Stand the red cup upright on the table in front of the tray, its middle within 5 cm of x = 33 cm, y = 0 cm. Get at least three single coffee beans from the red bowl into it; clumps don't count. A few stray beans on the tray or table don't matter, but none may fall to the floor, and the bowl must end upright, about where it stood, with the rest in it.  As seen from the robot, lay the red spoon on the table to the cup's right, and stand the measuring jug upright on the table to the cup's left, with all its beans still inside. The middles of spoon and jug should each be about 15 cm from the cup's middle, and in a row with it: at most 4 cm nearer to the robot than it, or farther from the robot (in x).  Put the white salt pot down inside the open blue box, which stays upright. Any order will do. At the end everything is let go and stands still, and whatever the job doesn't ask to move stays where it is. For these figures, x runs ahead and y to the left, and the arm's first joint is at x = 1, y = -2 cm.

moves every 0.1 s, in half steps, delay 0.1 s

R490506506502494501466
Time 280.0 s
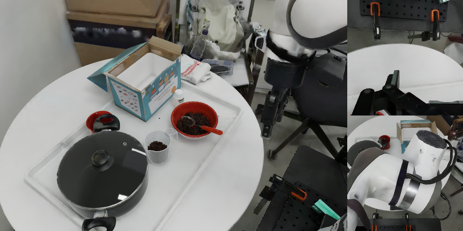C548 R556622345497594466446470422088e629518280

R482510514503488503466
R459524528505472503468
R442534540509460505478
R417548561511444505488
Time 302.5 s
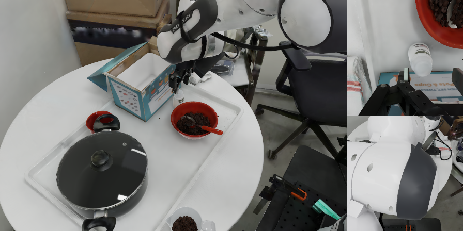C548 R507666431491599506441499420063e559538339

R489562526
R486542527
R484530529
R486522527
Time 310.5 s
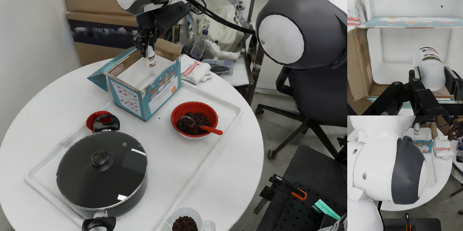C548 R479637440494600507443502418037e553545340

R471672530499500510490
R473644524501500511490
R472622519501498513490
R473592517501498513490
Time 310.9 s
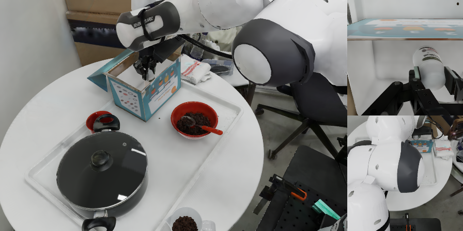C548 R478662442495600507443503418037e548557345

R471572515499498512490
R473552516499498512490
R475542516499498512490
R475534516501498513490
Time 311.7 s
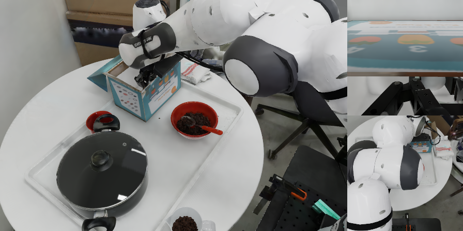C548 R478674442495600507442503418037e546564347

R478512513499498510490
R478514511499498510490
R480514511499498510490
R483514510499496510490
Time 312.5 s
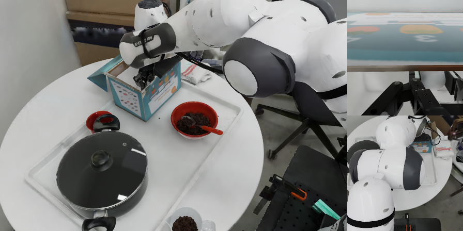C548 R475676444491599507443500418037e546566349

hold
hold
hold
R499502498500500500523
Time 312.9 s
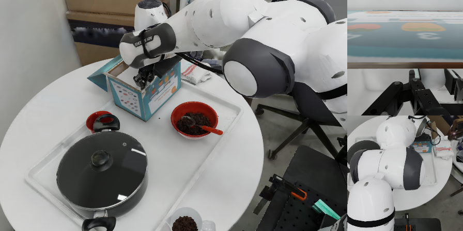C548 R475676444490599507443500418037e546567349

R499502498500500500523
R499502498500500500523
R501500498500500500516
R502496501500500500507
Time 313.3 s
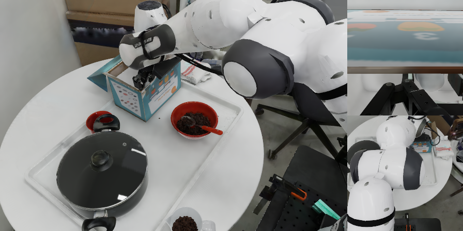C548 R475677444490599507443500418057e546567349

R504492501
R504492501
R504494499
R504494499
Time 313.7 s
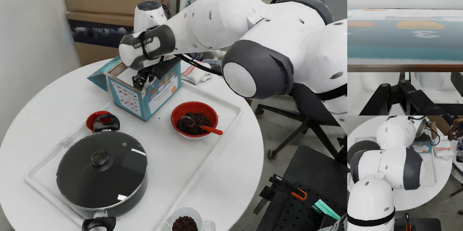C548 R474677444490599507443500418060e546567349

R507494498
R507496498
R505496497
R505496497
R505496497
R503498495
R503500495
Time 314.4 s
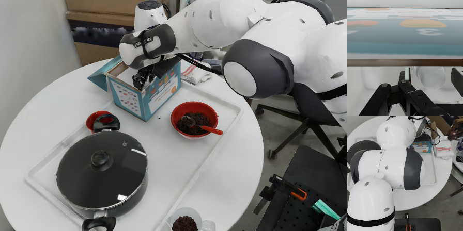C548 R474676444490599507443500418060e546567349

R504500493
R504500493
R503500495
R503500495
R501500496
hold
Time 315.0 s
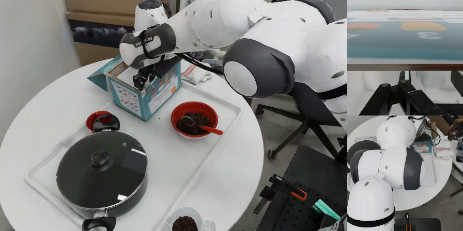C548 R475676444490599507443500418060e546567349

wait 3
R501486498
R501472498
R502440499
R507412498
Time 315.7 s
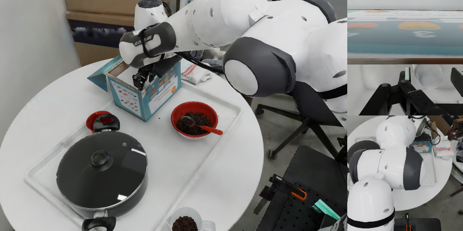C548 R475674444490599507443500418060e546565349

R509376496501500498466
R512350495501500498466
R511334490499504498469
R511326489499508498479
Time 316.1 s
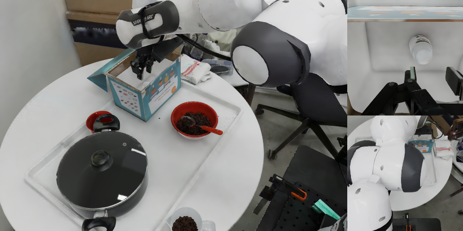C548 R474657443488599506443498418043e549557346

R499360479495530497489
R483396471489552495500
R467444468487568494500
R452478471485574496500
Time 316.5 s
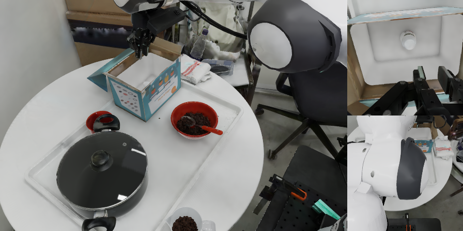C548 R474634438488599501433493426026e552548342

R444500477485578496500
R441510480484580498500
R440514486484580498500
R437514487484582498500
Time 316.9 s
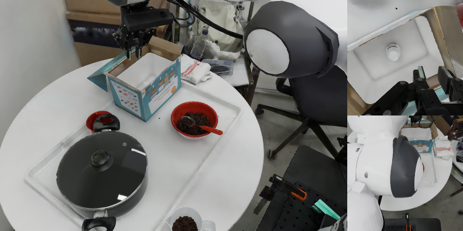C548 R468631430488599495411487455026e550548340

R437514487484582498500
R436512485484582498500
R436512485484580498500
R436512483484580500500
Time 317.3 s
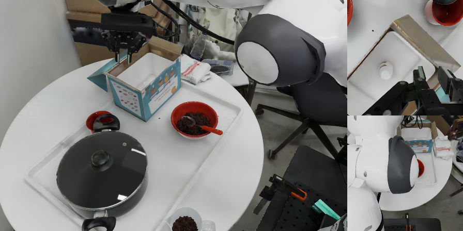C548 R460631425485598489401484493026e547551340

R439514481484580500500
R439516481482582497500
R437520479482582497500
R433524478482582497500
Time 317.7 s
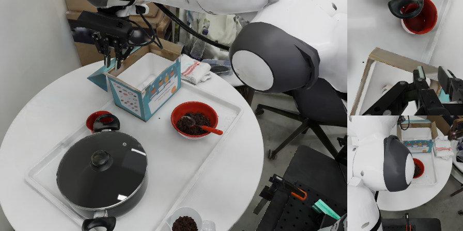C548 R452632418480597485406485532026e545553339

R425540472484582498500
R418554468484582498500
R417584463490568499500
R419608462492554498500
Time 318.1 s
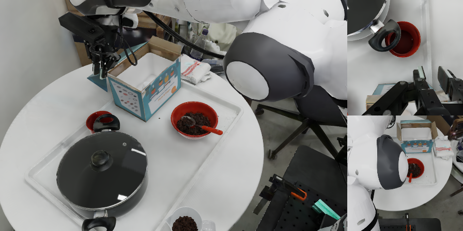C548 R442635411474595483424491565026e542555336

R435610472498536499500
R447602482501524498500
R464574496502516501500
R474550505502514501500
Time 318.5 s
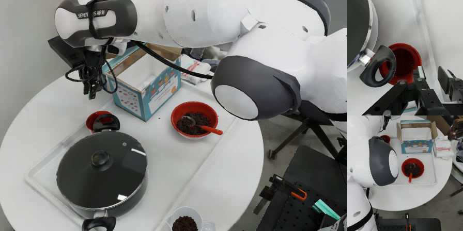C548 R434649403473595484434494575026e537560333

R480528513501512502500
R481516516501510502500
R483510516501510502500
R483510516502510501500
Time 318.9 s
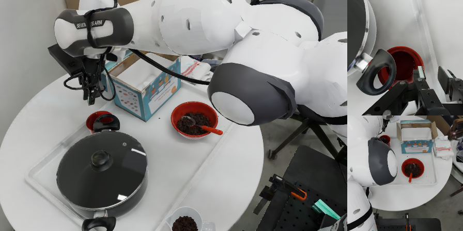C548 R433652402473595484435494576026e536562333

R483510516502510501500
R483510516502508501500
R484512514502506501500
R488512513
R493510511
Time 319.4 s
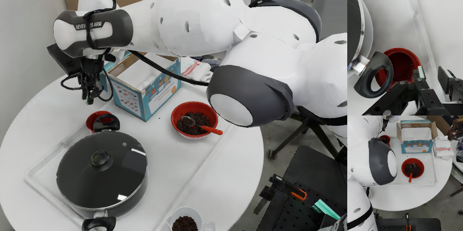C548 R431653403472595485438494578026e535563333

R496504507
hold
R502496501
R503496497
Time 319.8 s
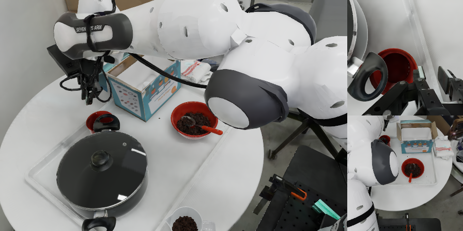C548 R430654405472595486439493579026e535566334

R505498495
R505498495
R505498495
R505498497
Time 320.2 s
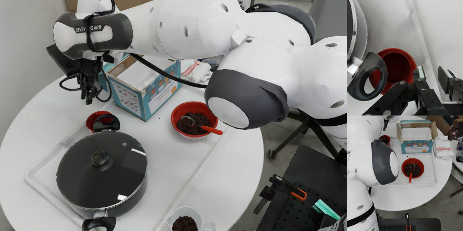C548 R430654405472595486438493578026e535566335

R505498497
R505498495
R505498495
R505498495
R505498495
R505498495
R505498495
R505498497
R503498497
R503500497
hold
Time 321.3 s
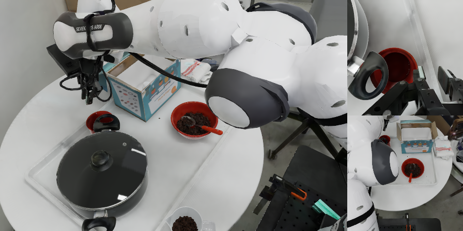C548 R431654405472595486438494578026e535565334

hold
hold
hold
hold
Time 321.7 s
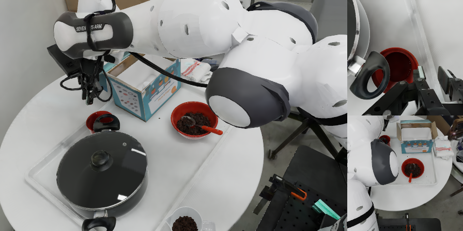C548 R431654404473595485438494578026e535565334

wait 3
R501512504
R503524505504500499500
R504550507505502495500
R506574508508500494500
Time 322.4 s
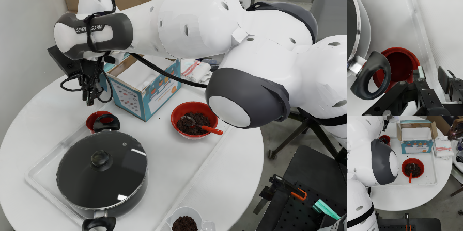C548 R432655404473595485438495578026e535565334

R502588507507500496500
R500596506509502498500
R497582505506500500500
R495564505
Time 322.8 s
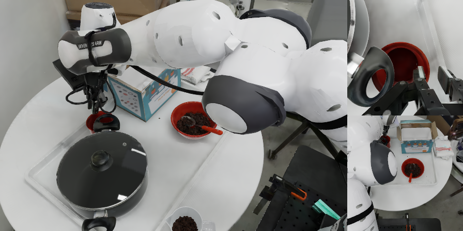C548 R434665403476596487438495579026e534568334

R492542506
R492528508
R491518510
R491514510
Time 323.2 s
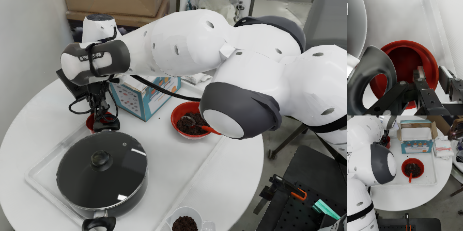C548 R434671403477597488439496579026e533570334

R489512510
R489512510
R489512510
R489512510
R490512508
R492510506
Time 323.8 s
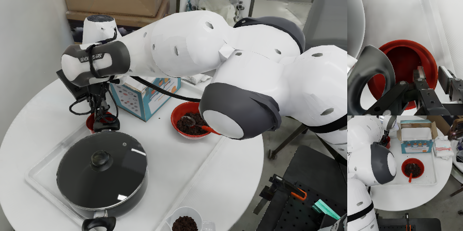C548 R434672403477597489439495579026e533570334

R493506504
R491500504
R491496502
R493496502
